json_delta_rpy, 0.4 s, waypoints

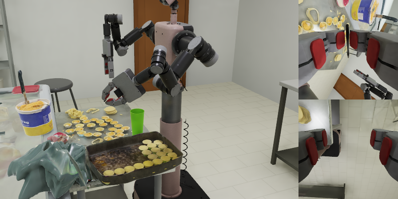R 339 -407 207, 0 3 -100, 3 -100 -3, 106. L 511 303 274, 41 -72 -55, 47 -35 81, 16. Base. Camera 814 1849 845, -31 -89 -34, -94 33 0

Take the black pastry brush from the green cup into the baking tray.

{"right": {"position": {"x": -0.2, "y": 0.0, "z": 0.1}, "rotation": {"roll": 0.0, "pitch": 0.1, "yaw": 0.0}}, "left": {"position": {"x": 9.4, "y": 53.0, "z": -50.2}, "rotation": {"roll": -7.4, "pitch": 19.0, "yaw": 24.7}}, "base": {"forward": -0.2, "left": 0.2, "turn_left": 0.0}}
